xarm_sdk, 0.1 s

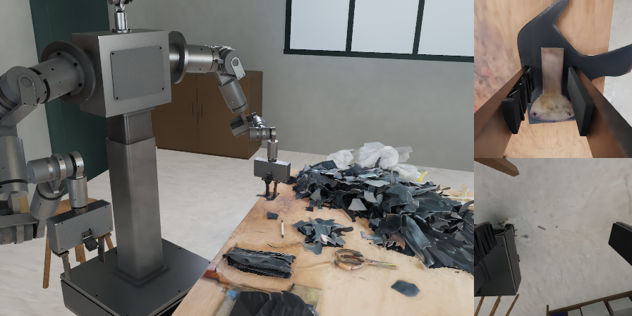R 475 -543 210, -1 -3 -100, -1 -100 3, 96. L 354 511 16, 0 0 -100, -98 -20 0, 29. Base. Camera 1464 -1104 910, -59 73 -34, 77 63 0
right.set_servo_cartesian([474.6, -543.2, 209.9, 178.3, 0.4, -0.3])
right.set_gripper_position(848)
left.set_servo_cartesian([353.6, 511.4, 16.2, 179.8, 0.2, -78.3])
left.set_gripper_position(257)
base.move(0.0, 0.0, 0.0)

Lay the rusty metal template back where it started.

right.set_servo_cartesian([474.7, -543.2, 210.0, 178.3, 0.4, -0.3])
left.set_servo_cartesian([353.6, 511.4, 16.2, 179.9, 0.1, -78.3])
left.set_gripper_position(227)
